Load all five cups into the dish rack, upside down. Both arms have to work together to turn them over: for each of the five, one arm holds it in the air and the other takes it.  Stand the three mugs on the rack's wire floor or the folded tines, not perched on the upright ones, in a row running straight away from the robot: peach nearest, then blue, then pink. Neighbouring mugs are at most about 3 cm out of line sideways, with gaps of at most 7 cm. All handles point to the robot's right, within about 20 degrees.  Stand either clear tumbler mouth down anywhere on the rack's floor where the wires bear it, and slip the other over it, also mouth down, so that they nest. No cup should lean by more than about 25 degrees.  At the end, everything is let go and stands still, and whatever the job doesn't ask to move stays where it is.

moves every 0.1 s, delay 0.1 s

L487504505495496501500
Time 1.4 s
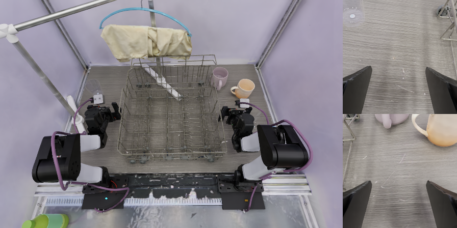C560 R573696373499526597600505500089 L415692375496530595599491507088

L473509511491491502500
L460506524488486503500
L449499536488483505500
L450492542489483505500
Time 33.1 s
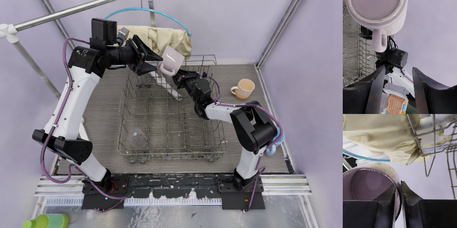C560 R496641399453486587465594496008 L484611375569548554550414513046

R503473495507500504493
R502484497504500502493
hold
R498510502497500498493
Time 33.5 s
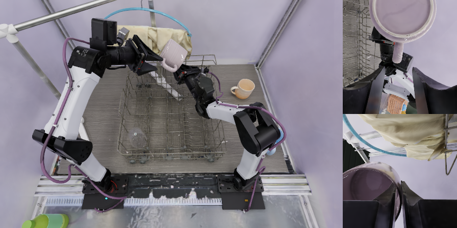C560 R497630397455475585459591505008 L484611375569548554550414513046

R498515504496500497493
R498515504496500497493
R498515503496500497493
R498515503496500497493
R498513503497500498493
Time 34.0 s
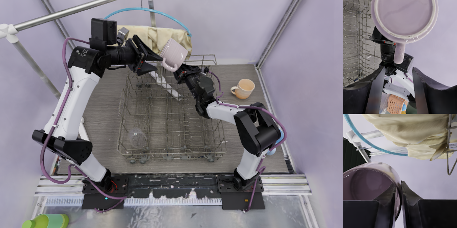C560 R497631397454476586460591504008 L484611375569548554549414512046

R498511503497500498493
R499509502
R499508502
R499507501
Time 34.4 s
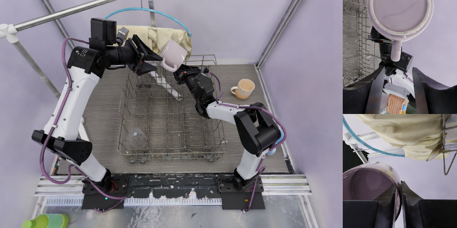C560 R497632397454478586461592503008 L484611375569548554549414512046

R499506501
R499505501
R499505501
R500503500
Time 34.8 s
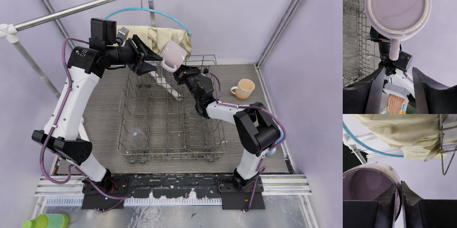C560 R497634398454479586461592502008 L484611375569548554549414512046

hold
hold
hold
L502505509505504499500
L504509517510508499500
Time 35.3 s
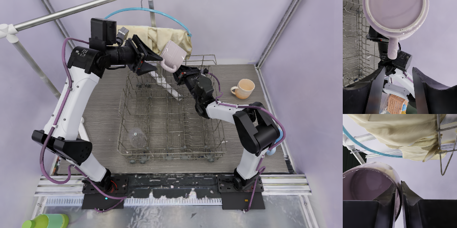C560 R497634398454479586461592502008 L484611375570548554549414512046

L511514523509507499500
L516514526508504499500
L521514528505501499500
L524519527
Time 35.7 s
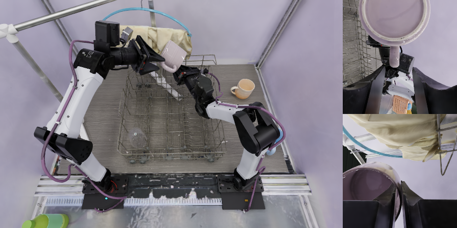C560 R497634398454479586461592502008 L487614379573543553549413504046

L523520523500500501500
L520518520499500501500
L511511517
R500498500 L506504514
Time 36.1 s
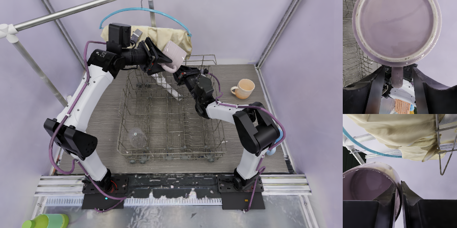C560 R497634398454480586462592501008 L493621382574546549550414504046

R500498499 L503497511502497499500
R500497500 L502494509503498499500
R500497500 L502494509503498499500
R500497500 L501495508502498499500
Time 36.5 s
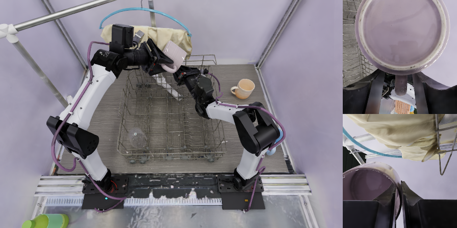C560 R497634398454480586462592501008 L493622383574546550550414504046

R500498500 L501498507501498499460
R500498500 L501501504500499500460
L501502503500500500467
R499498499 L500503502499500500486
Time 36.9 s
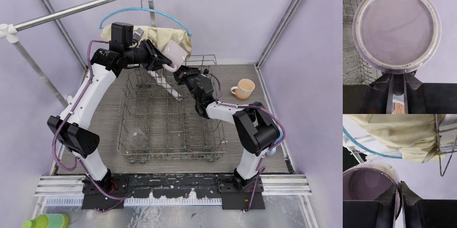C560 R497634398455479587462592502008 L494620385574544552550413503015

R499498499 L500502502499500500486
R499498499 L500502501499499500486
R499498499 L501502501
R498498498 L500502500
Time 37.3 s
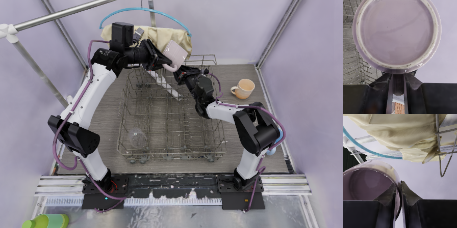C560 R498634398455479587462592502008 L494620385574544552550413503015

R498498498 L499502501
R498498499 L499502501
R499498499 L500502500
R499498499 L500502500
R499498499 L500502500
R499498499 L499502501
R499498499 L499502500
R499498499 L500502500
R499498499 L500502500
R499498499
R499498499
R499498499
R499497498
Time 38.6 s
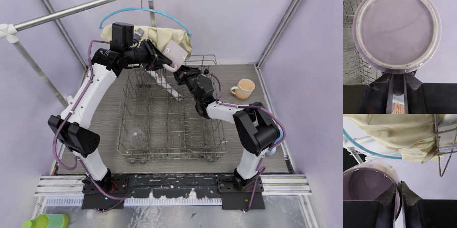C560 R498635398455480587462592501008 L494620385574544552549413504015

R499497498
R499497498
R499497498502500501523
R499497498501500501523
R499496497502500501521
R500500499500500500500 L500497498502502501490
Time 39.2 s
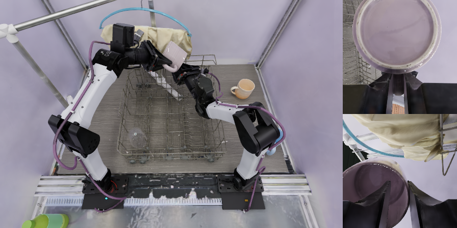C560 R497633397454477586461592503030 L494622386572545552549413507015

R510508493499500499500 L500496498503503501490
R518516486499500498500 L500496498503503501490
R529530482493500491500 L500496498503503501490
R539542483487501483500 L499494499503502500490
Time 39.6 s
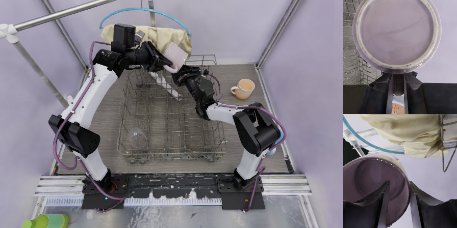C560 R498634393452476584460592503031 L495623384573546550550414507015

R550547495481504473500 L497493503504500500490
R561552507476506466500 L495493506504498501490
R564548521475508462500 L486495498506495506490
R566546529474509461500 L476498489506491511490
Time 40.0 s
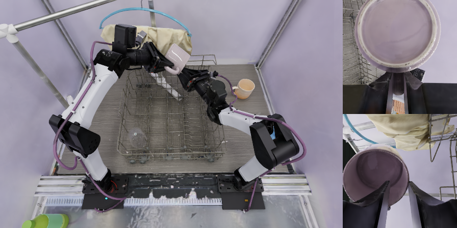C560 R510635389447491585478598497031 L495622384573546550551414504015

R550539531474506463500 L467500471507489516490
R532548525471501463500 L463492452509490518490
R521558519468499465500 L466486441513492522490
R519561516467498467500 L473485439515495524490
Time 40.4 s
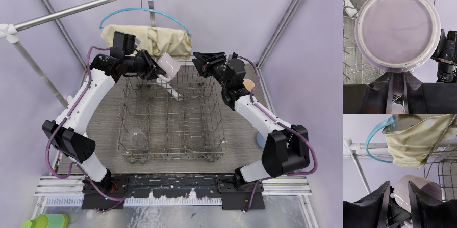C560 R521622397452500587498600499031 L486631378557560556566426512015

R519566516468499469500 L485498450514498527490
R520569515468499471500 L491517462509498529490
R520566513471500475500 L501532478506498530490
R520558513474501479500 L507540486505498530490
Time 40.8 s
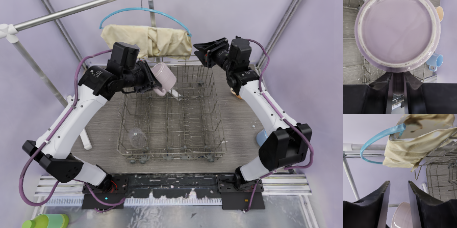C560 R522617402450516585520598494031 L484632360540567563585448502015

R519560509476503484500 L515540495505498529490
R518563506477503487500 L522540502505499528490
R517568504477504489500 L527538510506498525490
R517566505478504489500 L529530514508498523490
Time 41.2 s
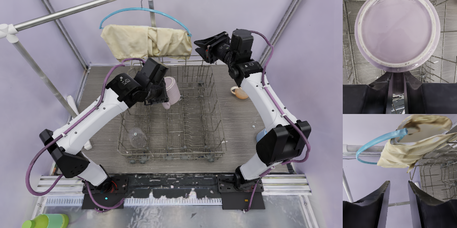C560 R522616403450521584526596492031 L492649357521577560597476497015

R517563506479504490500 L530515518511498517490
R517562506479505490500 L530505519513499514490
R516558504480504492500 L527498519514499511490
R511546499483503494500 L524496519514498510490
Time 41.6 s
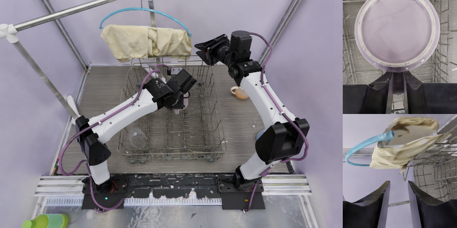C560 R525624405453529583530594484031 L504659361510577563599494491015

R507530494487502496500 L520495517512498507490
R504520492491501497500 L519493514511498505490
R502515493493501498500 L510488510509497503490
R501511494494501499500 L503484507509497501490
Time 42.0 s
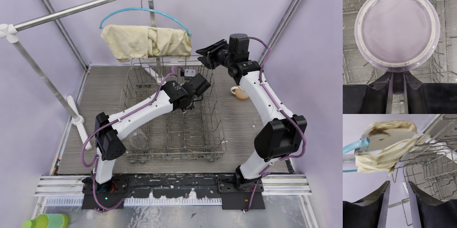C560 R526630405455537581533592477031 L512663365507574567599501489015

R501507495496500499500 L497481505508496500490
R500504496 L494481504507496500490
R499500498 L494481504507496499490
R499498499 L494481503506496499490
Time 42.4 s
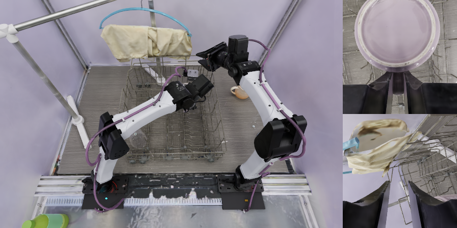C560 R527632404456541580534590473031 L513663365506573568599503489015

R499497499 L495482503506496499490
R499497499 L496483502505497498490
R499497499 L498485500504498498490
R499497500 L498489499502499498490
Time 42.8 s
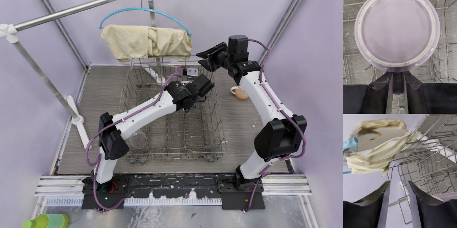C560 R527632404456541580534590472031 L512661366503570571599505491015

R499497500 L498491499
R499497500 L499493499
R499497500 L499496499
R499497500
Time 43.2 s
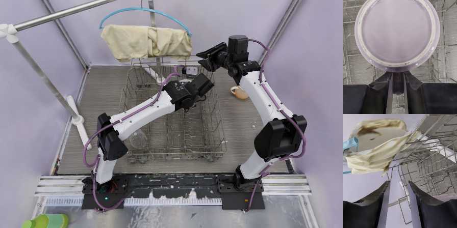C560 R527632404456541580534590472031 L511658366504569572600503491015

R499498500 L500502500
R499498500 L500503500
R500498500 L501503500
R499498500 L501503499
